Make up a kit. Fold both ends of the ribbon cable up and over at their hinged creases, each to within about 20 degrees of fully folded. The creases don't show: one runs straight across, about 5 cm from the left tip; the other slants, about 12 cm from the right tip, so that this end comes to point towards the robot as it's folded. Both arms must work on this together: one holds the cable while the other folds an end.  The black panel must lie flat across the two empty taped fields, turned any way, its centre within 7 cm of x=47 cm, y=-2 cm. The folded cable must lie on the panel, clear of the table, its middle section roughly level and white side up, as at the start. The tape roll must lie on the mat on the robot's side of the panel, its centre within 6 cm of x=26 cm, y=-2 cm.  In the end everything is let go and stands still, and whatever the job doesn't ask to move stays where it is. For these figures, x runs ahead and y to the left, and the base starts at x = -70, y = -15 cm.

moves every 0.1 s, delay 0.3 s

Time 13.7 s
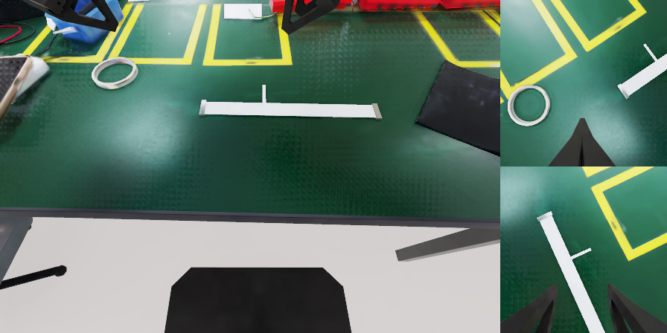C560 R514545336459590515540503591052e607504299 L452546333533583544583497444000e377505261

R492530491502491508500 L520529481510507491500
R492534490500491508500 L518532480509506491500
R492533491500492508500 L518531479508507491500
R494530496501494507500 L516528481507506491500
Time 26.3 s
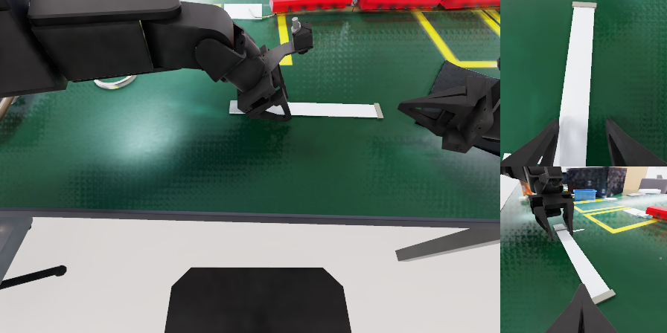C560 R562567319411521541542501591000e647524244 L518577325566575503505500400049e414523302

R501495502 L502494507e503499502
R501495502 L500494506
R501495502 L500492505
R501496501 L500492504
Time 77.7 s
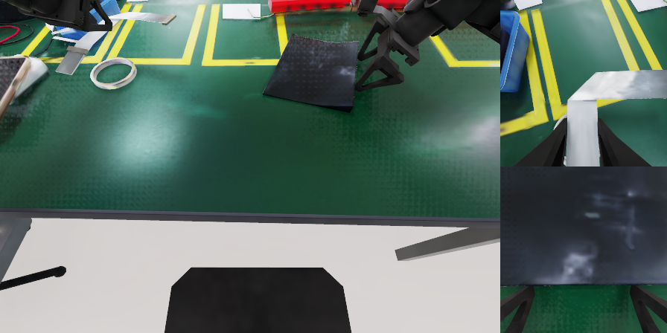C560 R555577352458590511527500596100e622530287 L430558359518577561596500473031e378515266

R490502501
R491502501
R491502501
R491502501
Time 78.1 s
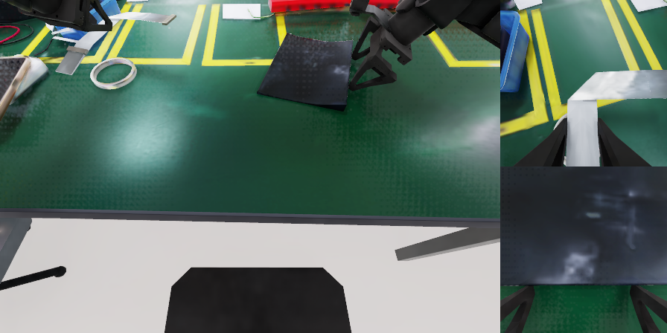C560 R552577353457590511526500596100e621531288 L430558359518577561596500473031e378515266

R491502501
R491502501
R492502501
R491502501
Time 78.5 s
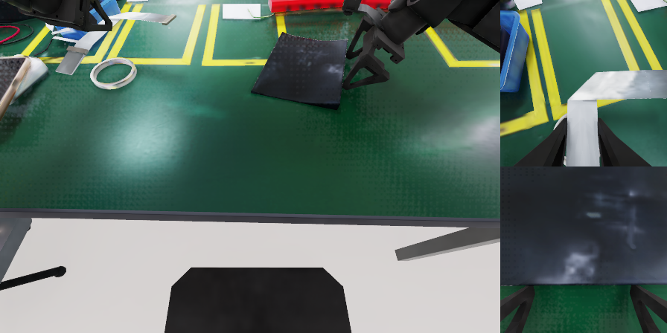C560 R549577353457590511526500597100e619531290 L430558359518577561596500473031e378515266

R491503502
R491503502
R492502502
R493502502
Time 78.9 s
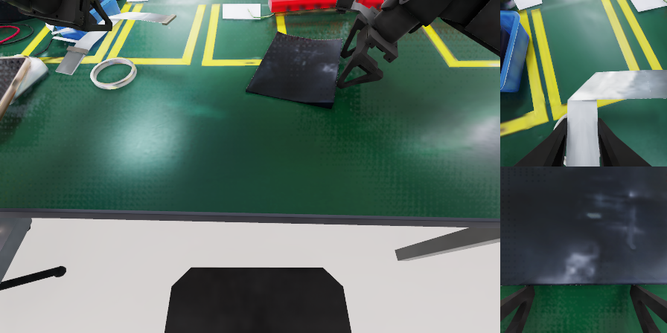C560 R546577354457590511526500597100e617531291 L430558359518577561596500473031e378515266

R493502503
R492503503
R493503503
R494503503e495495505
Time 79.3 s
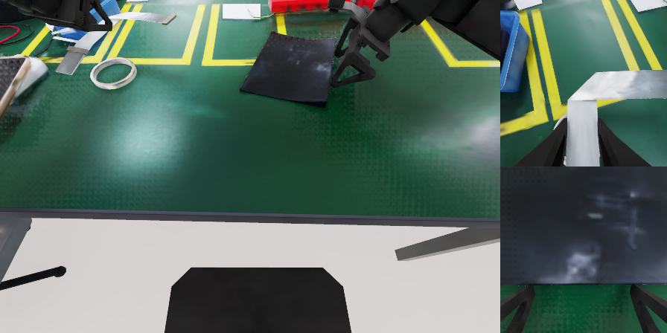C560 R543577354457590511525500597100e616532293 L430558359518577561596500473031e378515266

R495503503e495494505
R494503503
R492503503
R492503503
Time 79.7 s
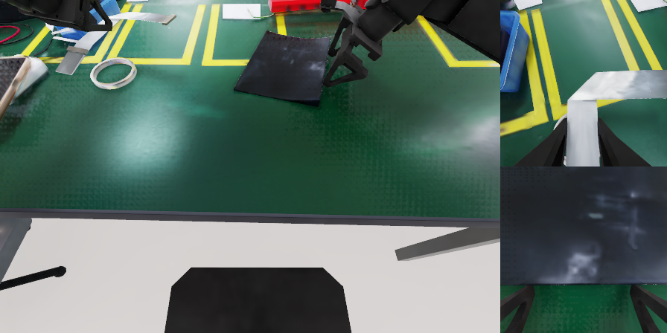C560 R541577355457590511525500597100e614531294 L430558359518577561596500473031e378515266

R493503503
R494503503
R494503503
R494503504
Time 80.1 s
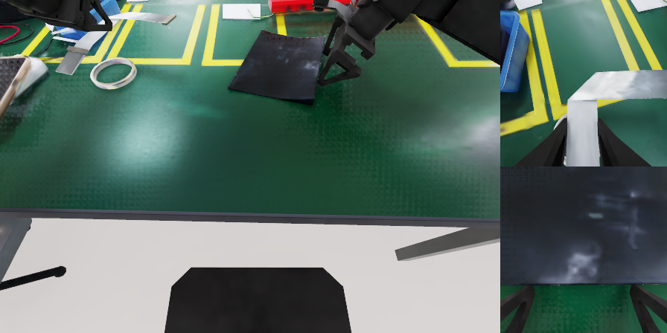C560 R538577356457590511525500597100e612531296 L430558359518577561596500473031e378515266

R493503504
R493503504
R494503503
R494503503
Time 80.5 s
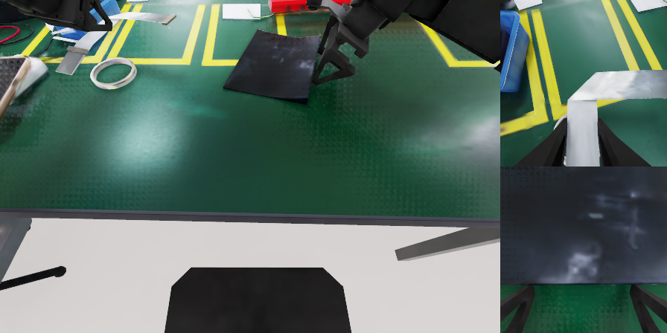C560 R534577356457590511525500597100e610531297 L430558359518577561596500473031e378515266

R494503504
R494503504
R494503504
R494503504
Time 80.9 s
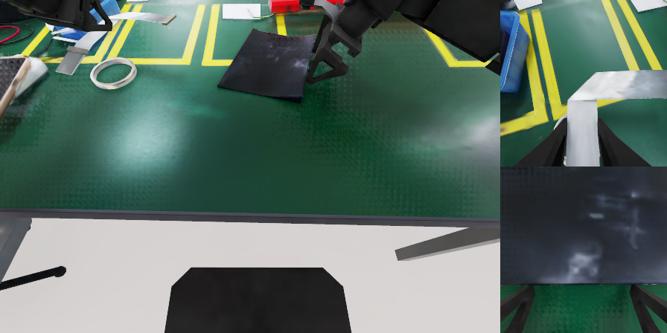C560 R532577357457590511525500597100e608531299 L430558359518577561596500473031e378515266

R494503504
R493503503
R494503503
R494504503
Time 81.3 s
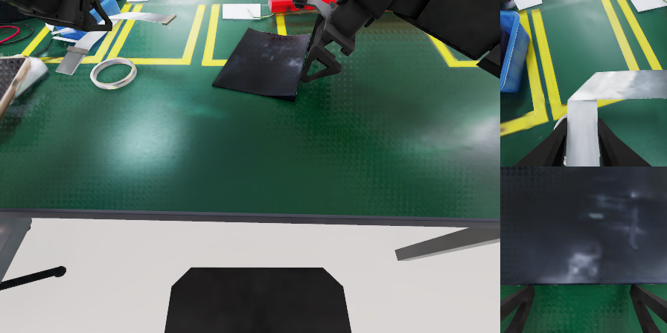C560 R529577358457590511525500597100e606531300 L430558359518577561596500473031e378515266

R494504504
R494504504
R493503504
R494503504
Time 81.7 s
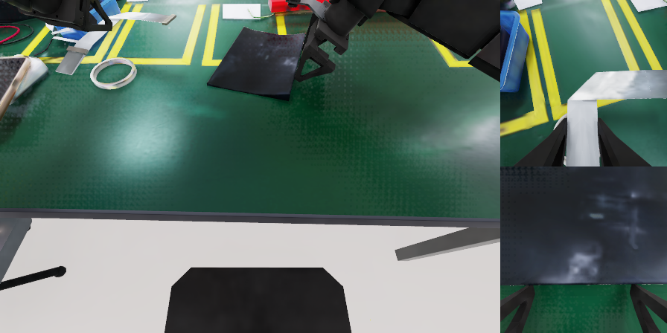C560 R526577358457590511525500597100e604531301 L430558359518577561596500473031e378515266

R494503504
R494504503
R493503504
R493503504
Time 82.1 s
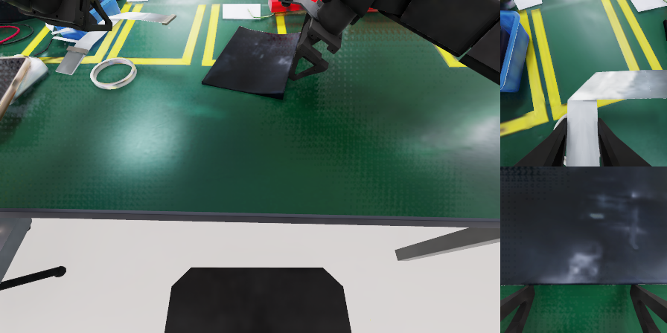C560 R523577359457590511525500597100e601531303 L430558359518577561596500473031e378515266

R493503504
R494503503
R495504503
R494504504
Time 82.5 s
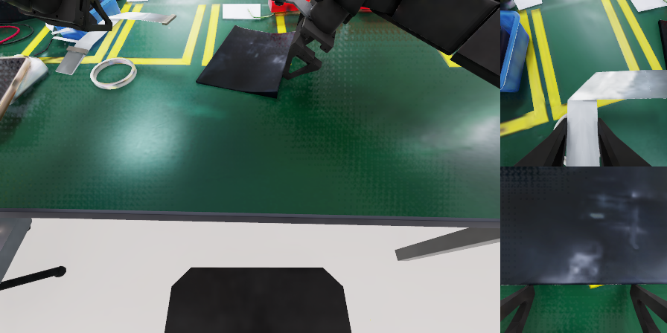C560 R520577360457590511525500597100e599531304 L430558359518577561596500473031e378515266

R493504504
R493503504
R494503503
R494503504
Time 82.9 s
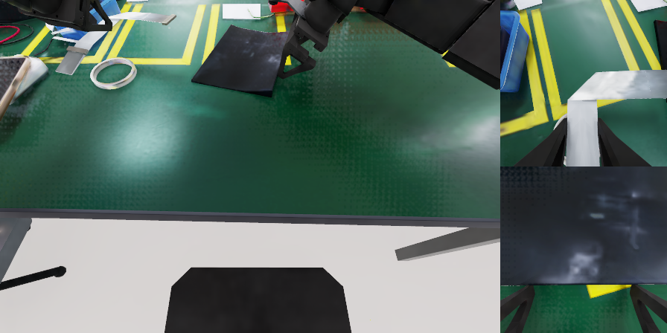C560 R517577361457590511525500597100e597531305 L430558359518577561596500473031e378515266

R494504504
R494503504
R494503504
R494503504
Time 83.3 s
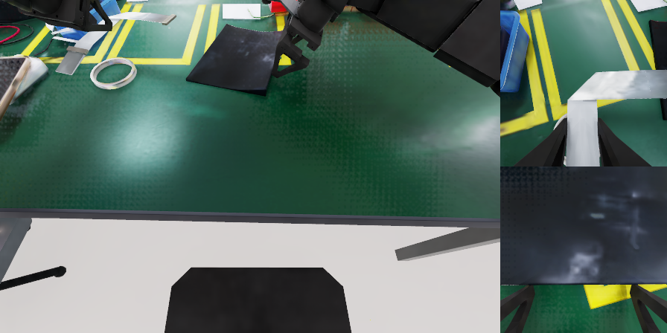C560 R514577361457590511525500597100e594531306 L430558359518577561596500473031e378515266

R494504504
R494504503
R494504504
R494504503
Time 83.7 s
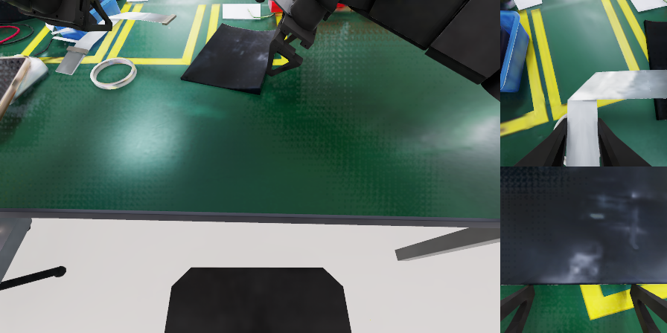C560 R512577362457590511525500597100e592531307 L430558359518577561596500473031e378515266

R494504503
R494504503
R493504504
R493504504
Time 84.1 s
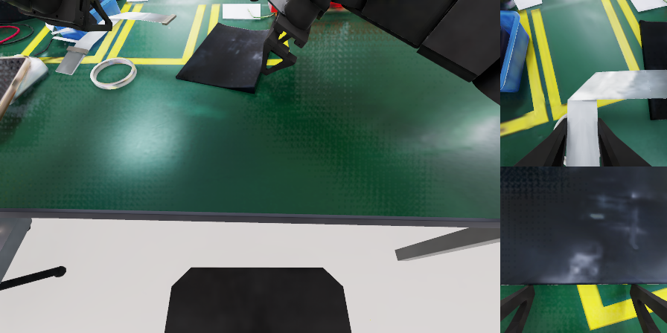C560 R509577363457590511525500597100e589531308 L430558359518577561596500473031e378515266

R494503504
R494503504
R494503504
R494503504
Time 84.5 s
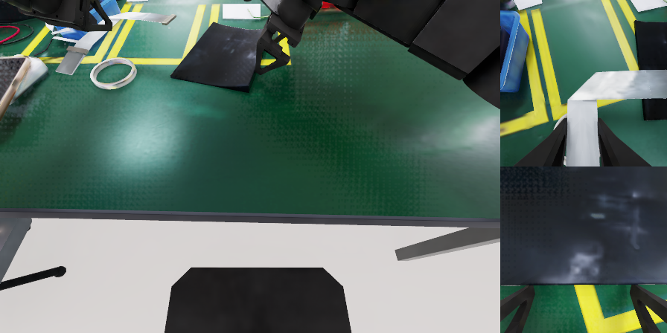C560 R506577363457590511525500597100e587531309 L430558359518577561596500473031e378515266

R494504504
R494504504
R494504503
R494503503
